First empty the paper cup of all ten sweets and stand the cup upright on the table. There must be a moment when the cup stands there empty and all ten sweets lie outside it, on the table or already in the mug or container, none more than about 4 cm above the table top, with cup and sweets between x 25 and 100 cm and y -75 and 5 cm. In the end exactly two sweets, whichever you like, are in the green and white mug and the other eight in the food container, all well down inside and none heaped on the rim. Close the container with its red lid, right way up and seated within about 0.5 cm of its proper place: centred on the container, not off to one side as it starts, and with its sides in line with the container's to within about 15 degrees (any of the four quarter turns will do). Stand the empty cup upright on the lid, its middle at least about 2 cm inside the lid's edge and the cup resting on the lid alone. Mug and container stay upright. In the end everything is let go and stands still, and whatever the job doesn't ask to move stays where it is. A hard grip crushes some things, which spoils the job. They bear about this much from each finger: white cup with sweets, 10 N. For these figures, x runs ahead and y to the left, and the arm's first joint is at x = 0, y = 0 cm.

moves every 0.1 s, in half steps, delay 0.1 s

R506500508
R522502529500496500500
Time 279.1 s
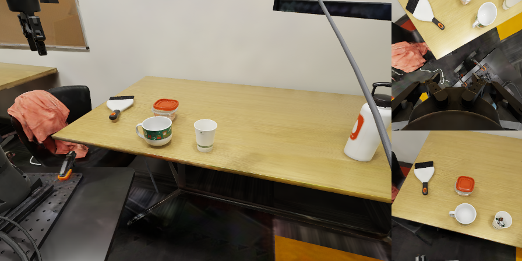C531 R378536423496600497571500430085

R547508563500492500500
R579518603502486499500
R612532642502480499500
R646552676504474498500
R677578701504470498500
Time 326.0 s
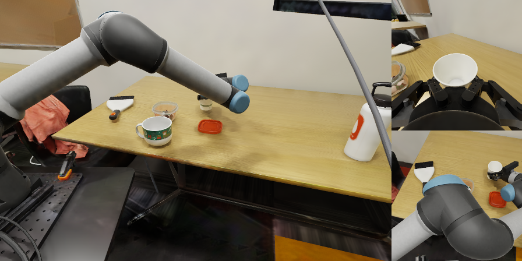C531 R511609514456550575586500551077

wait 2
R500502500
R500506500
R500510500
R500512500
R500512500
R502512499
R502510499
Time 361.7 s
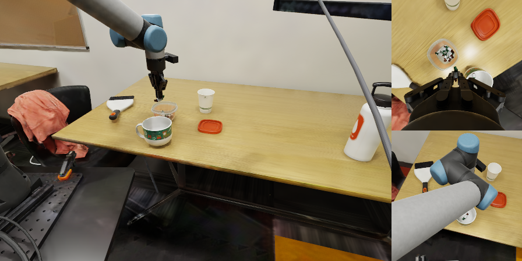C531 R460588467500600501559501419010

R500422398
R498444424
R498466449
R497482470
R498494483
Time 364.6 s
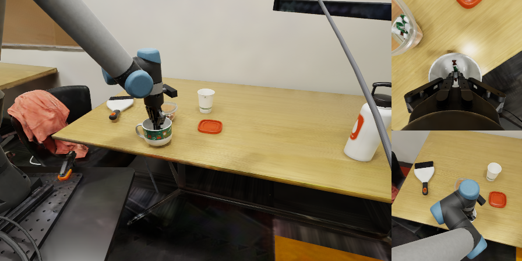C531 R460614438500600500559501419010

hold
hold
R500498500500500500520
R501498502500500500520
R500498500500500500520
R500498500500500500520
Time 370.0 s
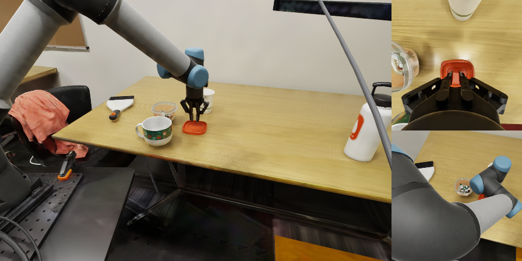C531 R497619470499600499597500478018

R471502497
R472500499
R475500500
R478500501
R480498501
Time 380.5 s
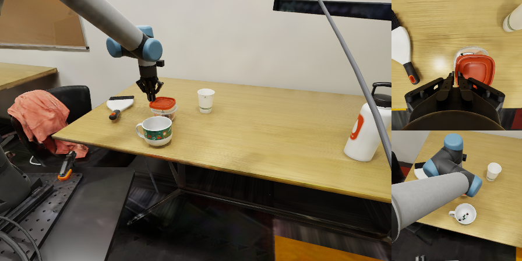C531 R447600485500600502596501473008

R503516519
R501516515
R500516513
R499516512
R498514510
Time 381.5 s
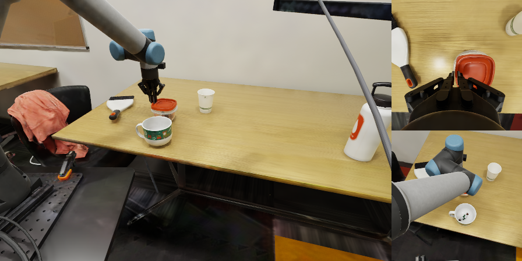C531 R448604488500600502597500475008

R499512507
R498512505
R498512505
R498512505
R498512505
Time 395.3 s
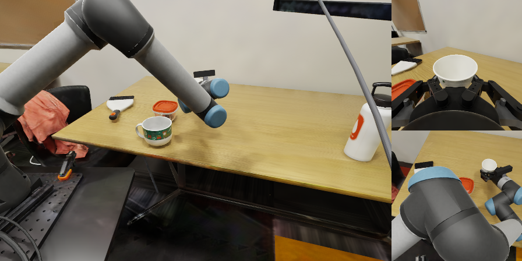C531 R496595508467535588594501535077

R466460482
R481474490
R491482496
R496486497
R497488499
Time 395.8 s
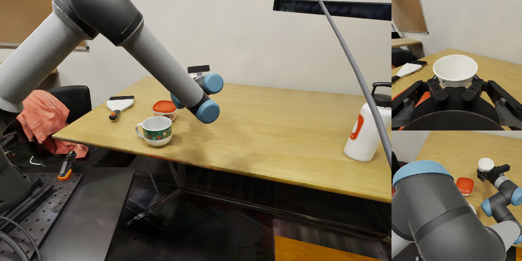C531 R491590505467535588594501535077

R498490501
R500492500
R500496500
hold
hold
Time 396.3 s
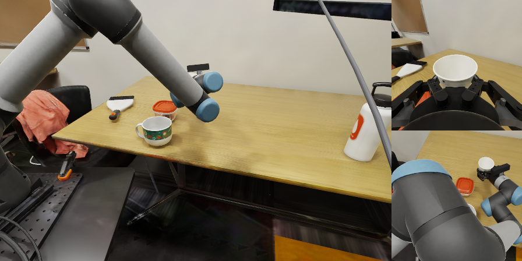C531 R491589505467535588594500535077

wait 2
R488502495500498500500
R458504477500492500500
R414504453500486500500
R369504429498480501500
R335502411500478500500
R326500407501478502500
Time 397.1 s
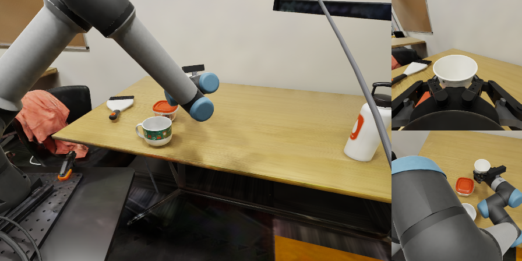C531 R483589500463535586592500540077

R349500419501482502500
R390500443501486502500
R431500464501492502500
R463500481
R484500491
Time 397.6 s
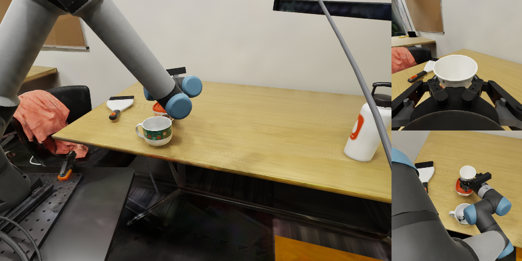C531 R463589490455534583588500548077

R493500495
R496500497
hold
hold
hold
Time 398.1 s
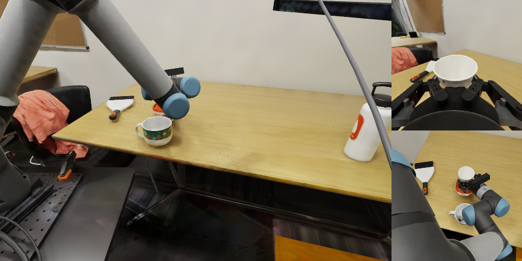C531 R461589489455534582588500548077

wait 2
R501506502
R501510502
R501514502
R500516500
R500518500
R500518500
R500518500
R500516500
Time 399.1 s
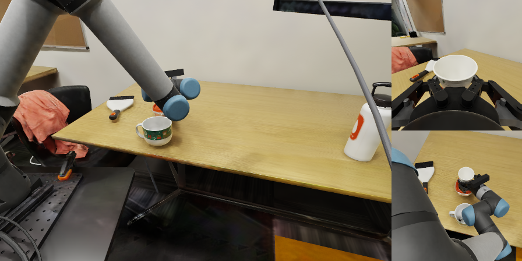C531 R461591489455534582588500548077

R500516500
R500514500
R500514500
R500514500
R500514500
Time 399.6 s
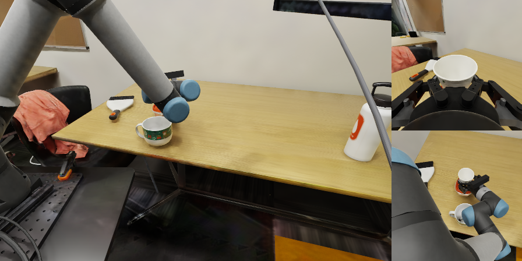C531 R461592489455534582588500548077

R500514500
R500514500
R500514500
R500514500
R500514500
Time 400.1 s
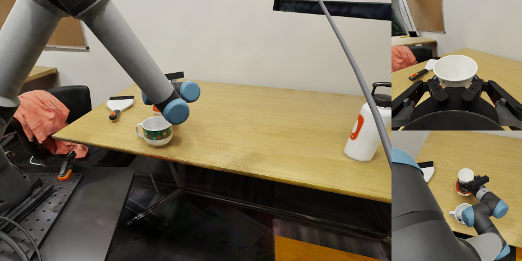C531 R461593489455534582588500548077

R501514502
R501512502
R501510502
R500508500
R500508500
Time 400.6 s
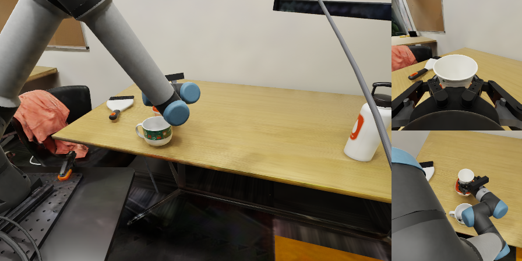C531 R461595489455534583588500548077

R500506500
R500504500
hold
hold
R500500500499500498508
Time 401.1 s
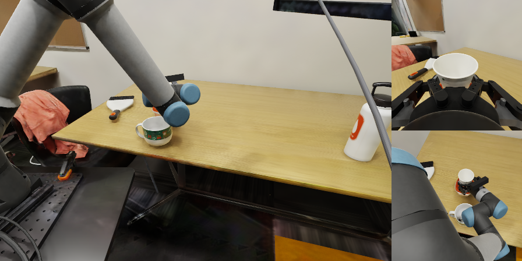C531 R461595489455534582588500548077

R500498500499500498508
R500498500500500500508
R500498500500500500508
R509482484
R517466468
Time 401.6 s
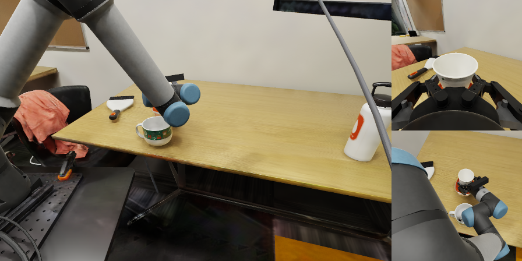C531 R461596489455534582588500548085

R531442443
R542424421
R549412408
R550406403
R545412410
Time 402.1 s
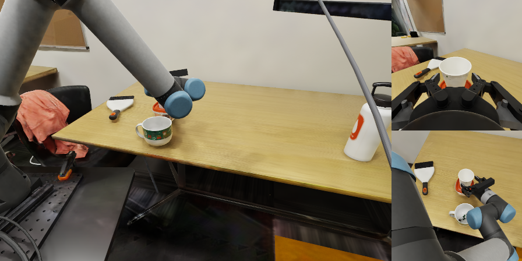C531 R466588480455534582588500548085

R542420421
R529442444
R519462463
R511476478
R508486489
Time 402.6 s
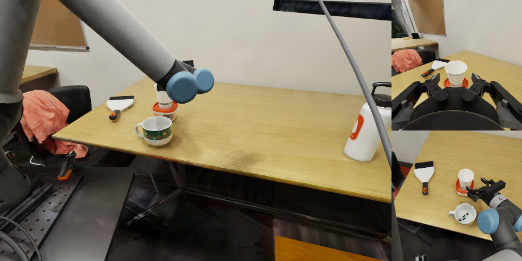C531 R471578470455534582588500548085

R503492494
R503494496
R502496499
hold
hold
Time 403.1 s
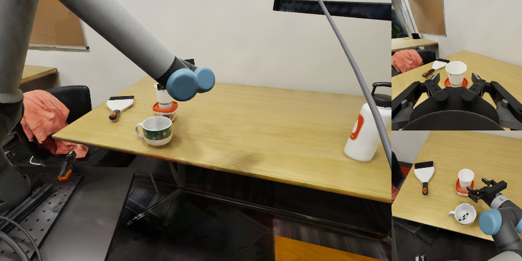C531 R472576469455534582588500548085

hold
hold
hold
hold
hold
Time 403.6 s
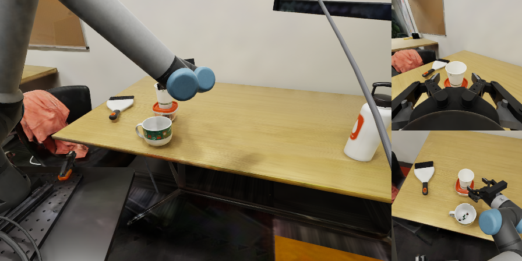C531 R472576469455534582588500548085

hold
hold
hold
hold
hold
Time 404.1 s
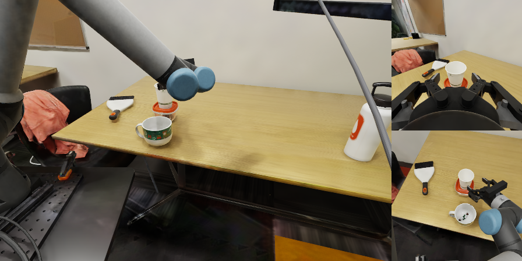C531 R472576469455534582588500548085

hold
hold
hold
hold
hold
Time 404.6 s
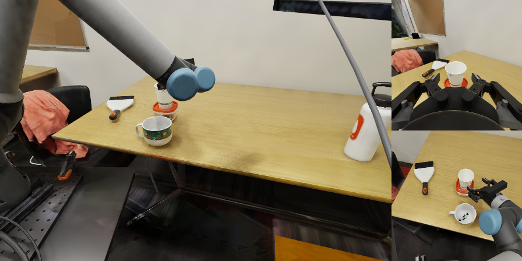C531 R472576469455534582588500548085

done
